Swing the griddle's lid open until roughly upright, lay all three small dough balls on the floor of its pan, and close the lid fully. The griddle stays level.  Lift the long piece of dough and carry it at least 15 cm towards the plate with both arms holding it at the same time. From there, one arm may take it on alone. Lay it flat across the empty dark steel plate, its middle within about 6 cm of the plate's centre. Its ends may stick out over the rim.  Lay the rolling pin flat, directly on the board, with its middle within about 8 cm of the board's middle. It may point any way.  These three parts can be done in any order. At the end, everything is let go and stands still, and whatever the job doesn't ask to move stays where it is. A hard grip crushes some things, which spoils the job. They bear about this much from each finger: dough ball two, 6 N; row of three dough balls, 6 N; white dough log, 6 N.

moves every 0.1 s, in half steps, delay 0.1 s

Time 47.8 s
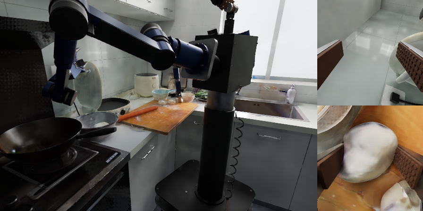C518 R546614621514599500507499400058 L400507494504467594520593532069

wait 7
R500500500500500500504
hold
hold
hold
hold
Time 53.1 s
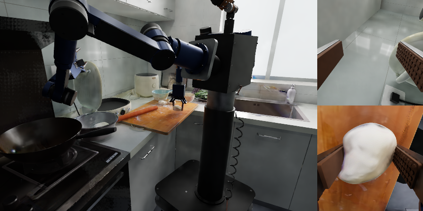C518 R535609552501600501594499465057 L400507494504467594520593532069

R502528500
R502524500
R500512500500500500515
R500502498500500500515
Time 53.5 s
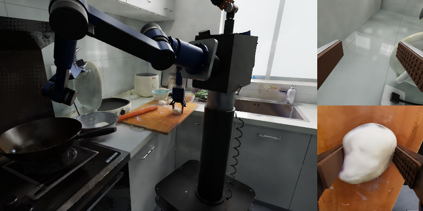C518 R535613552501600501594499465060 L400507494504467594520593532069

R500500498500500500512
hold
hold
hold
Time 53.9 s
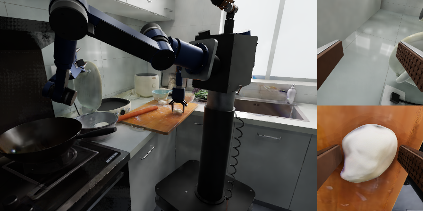C518 R535613552501600500594499465071 L400507494504467594520593532069

hold
R500478502
R500454500
R498436502
R498426502
R496456503
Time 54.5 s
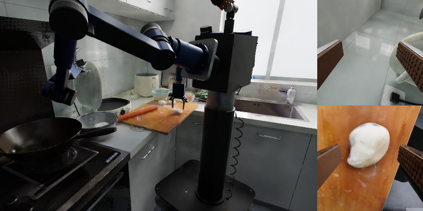C518 R535601552501600500594499465071 L400507494504467594520593532069

R496488503
hold
hold
R490500510
R466502537
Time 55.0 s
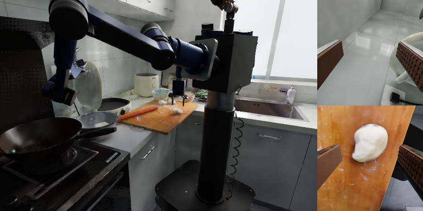C518 R534600552500600500594500465071 L400507494504467594520593532069

R438504576
R422504609502502498500
R418502634
R426502645500504500500
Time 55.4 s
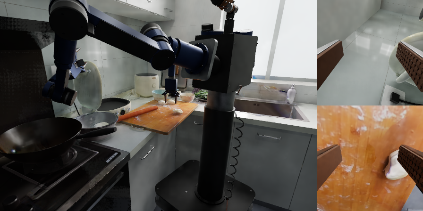C518 R519600575501600501594499466071 L400507494504467594520593532069

R441500649498506500500
R458500638
R473498610
R488498567
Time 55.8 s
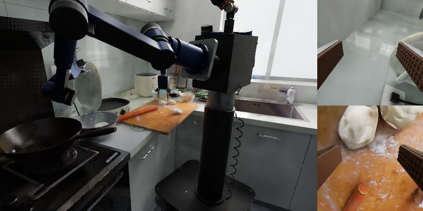C518 R509600603501600500593499464071 L400507494504467594520593532069

R496500523
hold
hold
hold
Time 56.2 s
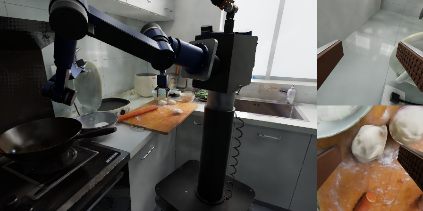C518 R508600606501600500593499464071 L400507494504467594520593532069

hold
L502502502
L514506510498506500500
L530514521498512500500
L544522531496516501500
L560528538494520501500
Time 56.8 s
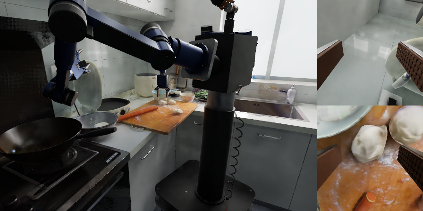C518 R508600606501600500593499464071 L406510498511469594522593528069

L575532544494524501500
L590536549494528501500
L603540551492532503500
L614544547491534508500
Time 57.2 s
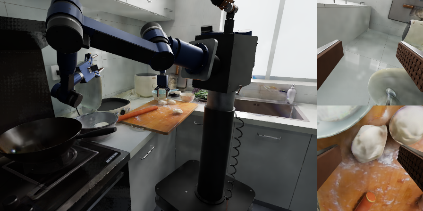C518 R508600606501600500593499464071 L424518508531475592525595518069

L626550545492538510500
L635552541492540512500
L642556536490542514500
L645558525491544518500
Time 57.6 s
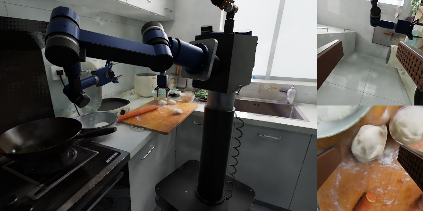C518 R508600606501600500593499464071 L453530516559485580519598504069

L648562518492546522500
L646568510494544525500
L643572503497544529500
L633576496497544531500
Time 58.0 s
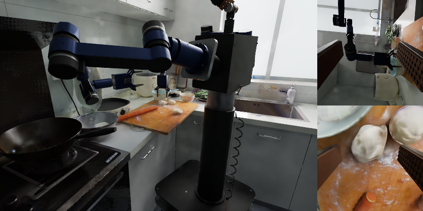C518 R508600606501600500593499464071 L484546518583503556499600495069

L623580492498544537500
L610582489503542538500
L596580489507540539500
L584584491510538543500
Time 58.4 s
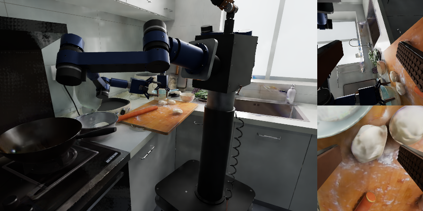C518 R508600606501600500593499464071 L508564516591529528469595501069

L569584498512536543500
L556580506514536542500
L545576514518534544500
L536568522522530541500
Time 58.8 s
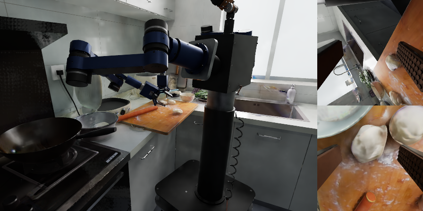C518 R508600606501600500593499464071 L520582517582557510443579522069

L528562530523530541500
L523552541527528538500
L521544547529526536500
L517534550526524534500
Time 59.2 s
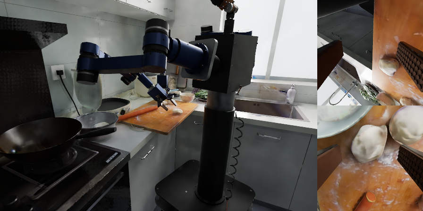C518 R508600606501600500593499464071 L525595525564577508430553548069

L518526556528522532500
L518518558529522527500
L518510554527520526500
L518504554524518522500
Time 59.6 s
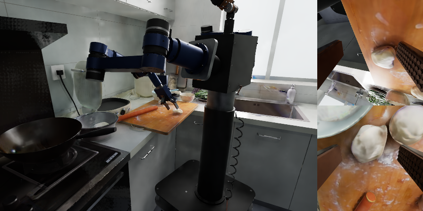C518 R508600606501600500593499464071 L528599537547587517430525567069

L521500549524516518500
L520498543521514517500
L517496536517512513500
L515496530514510510500
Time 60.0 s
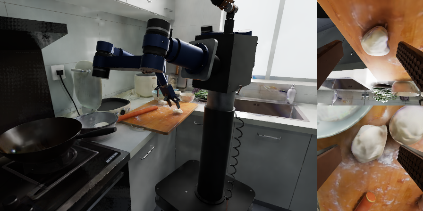C518 R508600606501600500593499464071 L531599546539589526436506577069

L512496520509506506500
L506496511505504503500
L501498504
L500500500
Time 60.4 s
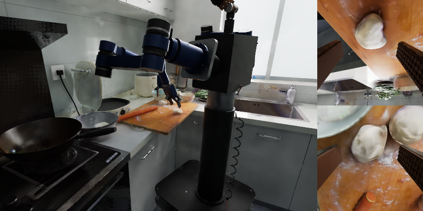C518 R508600606501600500593499464071 L533599549537588529438500579069

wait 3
R500512502 L505512503500498500500
R500522502 L507522507500496500500
R502528500 L509526506500494500500
R502528498 L509528506
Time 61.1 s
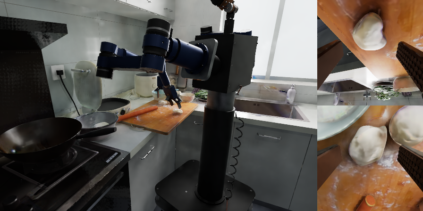C518 R509604606502600500593498463071 L534602551536588530436500577069

R502524498 L507524505500496500500
R502524500 L507524505
R500526500 L509526505500496500500
R500528500 L509526505500494500500
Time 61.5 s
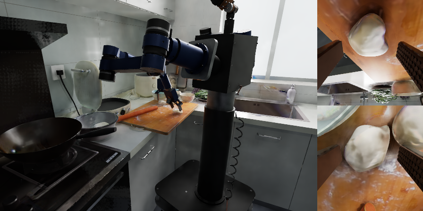C518 R509609606502600500593498463071 L535607552535588531434500575069

R502528500 L509526506
R502522500 L509524505500496500500
R502512500500500502487 L504512501500496500488
R500504500500500502487 L502502500500500500488
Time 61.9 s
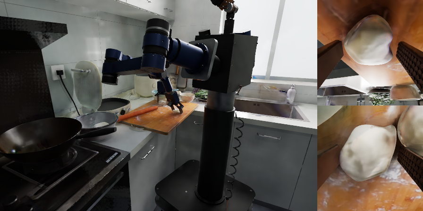C518 R509613606501600500593499464068 L537612553534588532432499573067

R500500500500500500490 L500500500500500500491
hold
hold
hold
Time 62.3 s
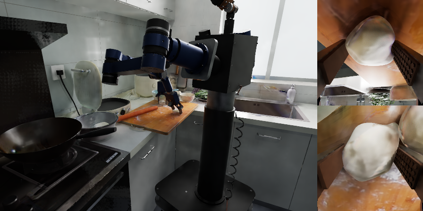C518 R509613606501600500593499464058 L537612553534588532432499573057

hold
R500500500500500500493 L500500500500500500493
R500500500500500500493 L500500500500500500493
R500500500500500500495 L500500500500500500495
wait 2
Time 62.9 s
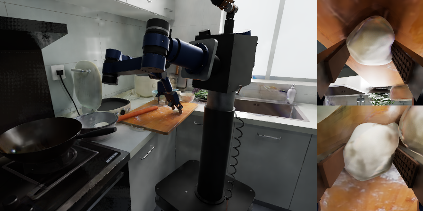C518 R509613606501600500593499464055 L537611553534588532432499573053

hold
R500500500500500500507
hold
R500480500 L500474500
R498458500 L500448500
R487448494 L498426502
R477448488 L498416502
R470450481 L483418505
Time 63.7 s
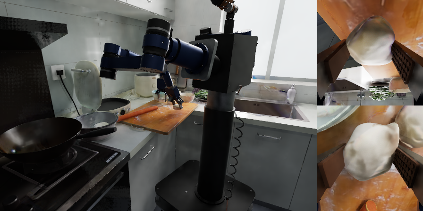C518 R507604605501600500593499464055 L537598553534588532432500573053

R463450474 L467420506
R474468482 L470452505
R486484488 L481478505
R491492494 L488490502
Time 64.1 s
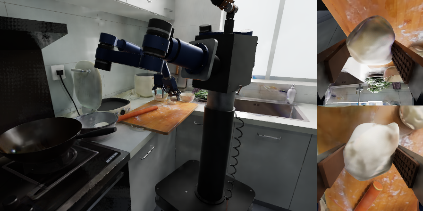C518 R502597601501600500593499463055 L532587554534588533431499573053

R493494495 L490490502
R493494495 L490492502
R493494495 L490492502
R495496497 L492494501
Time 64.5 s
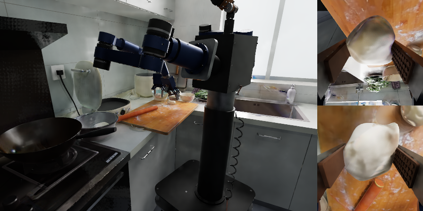C518 R500596600501600500593499463055 L529585554534588533431499573053

R495496497 L494494501
R495496497 L494494501
R495496497 L494494501
R497496496 L494496501
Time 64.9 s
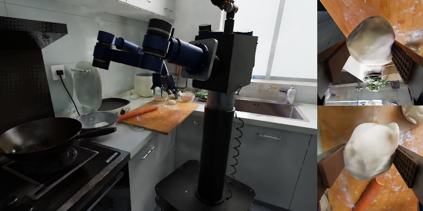C518 R499595600501600500593499463055 L528584554534588533431499573053

R498496498 L496496501
R498498498 L496496501
R498498498 L496496501
R498498498 L496498501
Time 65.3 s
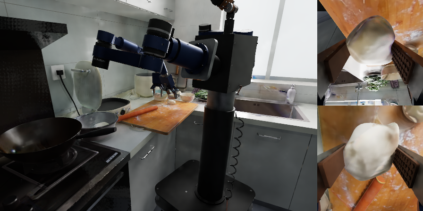C518 R499594599501600500593499463055 L527583554534588533431499573053

R498498498 L496498501
R497498496 L496496501
R497498496 L496496501
R498498498 L496496501
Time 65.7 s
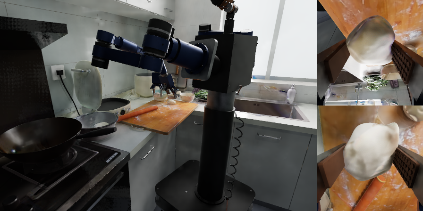C518 R498594599501600500593499463055 L527583554534588533431499573053

R498496498 L496496501
R498496498 L496498501
R498498498 L496498501
hold
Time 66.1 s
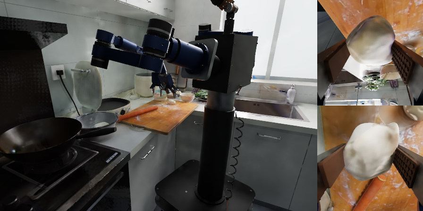C518 R498593598501600500593499463055 L526582555534588533431499573053

hold
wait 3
L493500505498498500500
L471504521498488500500
L440508541498474500500
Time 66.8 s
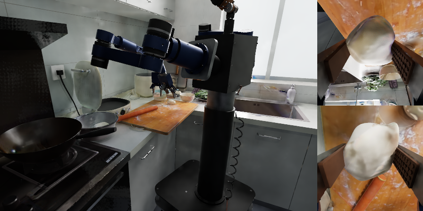C518 R498593598501600500593499463055 L523582556532589533429500570053

L411512557496462503500
L382516568494452503500
L360518572494444503500
L338520570494436503500
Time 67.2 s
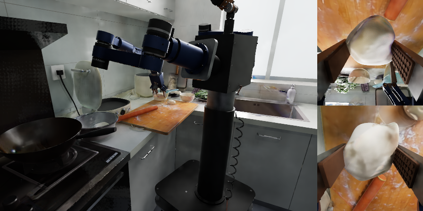C518 R498593598501600500593499463055 L499585571518590539408501540053

L322520560496430501500
L313516548498428500500
L305514533500428502500
L302512517501426504500
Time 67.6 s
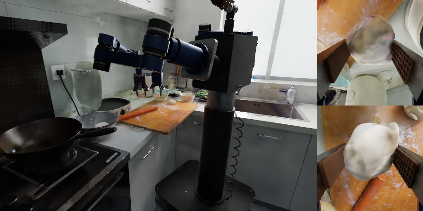C518 R498593598501600500593499463055 L458588582495591541401501486053

L307510498501428504500
L321506485505434503500
L335504475505438503500
L358504468505446503500
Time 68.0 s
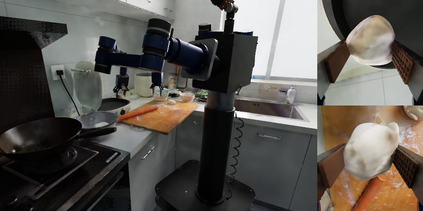C518 R498593598501600500593499463055 L418589580473590535421500439053

L389502471505458503500
L420500476503470504500
L452500484502482502500
L482500493500494500500
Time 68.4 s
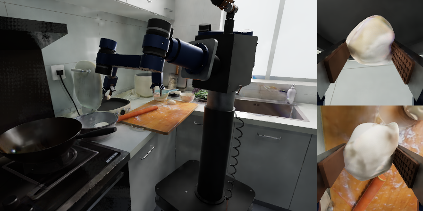C518 R498593598501600500593499463055 L400590575463588530438500422053

hold
hold
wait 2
R503502491
R512508467500498500500
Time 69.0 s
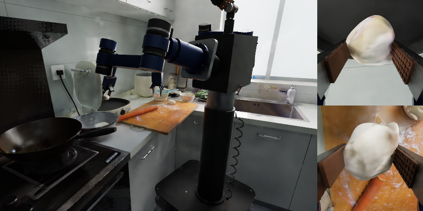C518 R498593598501600500593499464055 L399590574463588529438500421053

R526514441502494498500
R539518420502492498500
R552520405500490500500
R560518406500490500500
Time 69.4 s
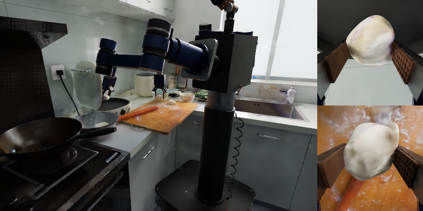C518 R506597581502600501595499468055 L399590574463588529438500421053

R562514416500490500500
R554510429498492500500
R535504457
R514502485
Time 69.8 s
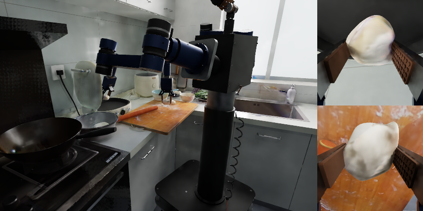C518 R517599566502600500596498473055 L399590574463588529438500421053

hold
hold
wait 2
R500512500 L500512500
R500524500 L500524500
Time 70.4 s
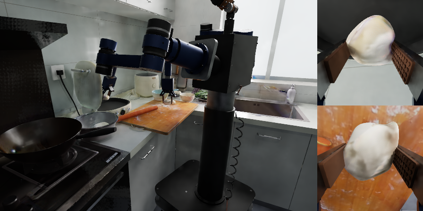C518 R517600566502600501596499473055 L400590574463588529438500421053

R502528500 L502528500
R502528500 L502528500
R502524500 L500524500
R500524500 L500524500
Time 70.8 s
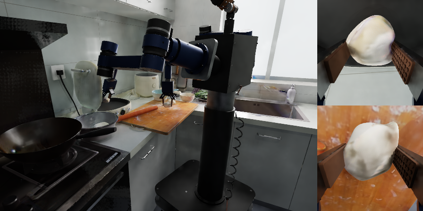C518 R517606567502600501596499473055 L400596575463588529438500421053

R500526498 L500528500
R502528498 L500530498
R502530500 L500530498
R502524500 L500524498
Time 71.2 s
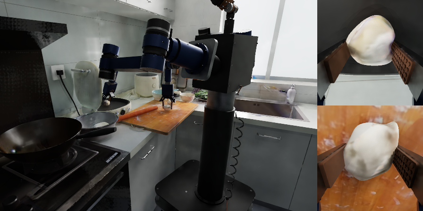C518 R517611566502600501596499473055 L400602575463588529438500421053

R500512500500500500518 L502512500500500500516
R500502500500498500518 L500502500500500500516
R500500500500498500513 L498500500500498500512
hold
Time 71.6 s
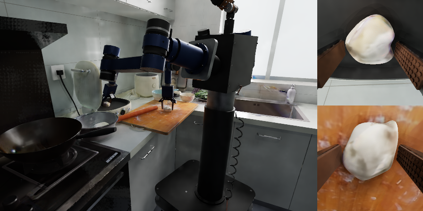C518 R517613566502600501596499473071 L400603575463588529439500421067

hold
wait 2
R500478500 L500472500
R500458500 L500444500
R498446500 L508422501
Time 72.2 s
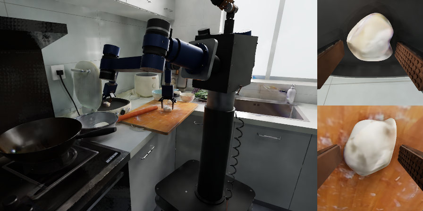C518 R517609566501600500597499474071 L400598574463588528439500421067

R498442500 L520416498
R498436502 L540422497
R498434502 L558434494
R496460503 L536464496
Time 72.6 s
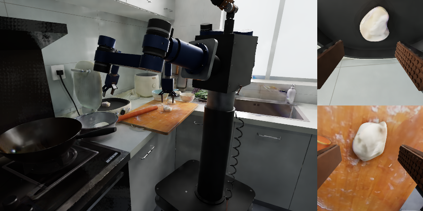C518 R517596566501600500596499474071 L409583573463589528439500421067

R496488503 L506488501
hold
hold
hold
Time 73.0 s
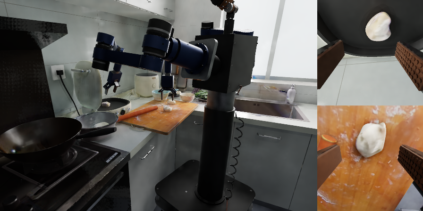C518 R517594566501600500597499474071 L410581573463588529439500421067

hold
R502502524500504500500
R511510583498514500500
R526522648498522502500
R547528685500526500500
R559528672502524498500
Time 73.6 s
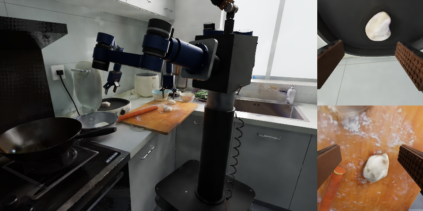C518 R522598593501600500592499461071 L410581573463588529439500421067

R547520616502518500500
R523508547500508500500
R506502509
hold
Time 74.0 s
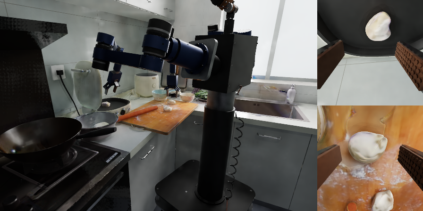C518 R528600608501600500589499455071 L410581573463588529439500421067

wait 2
R502504498494504503500
R505510495482516511500
R510510500471528519500
R514504508466538524500
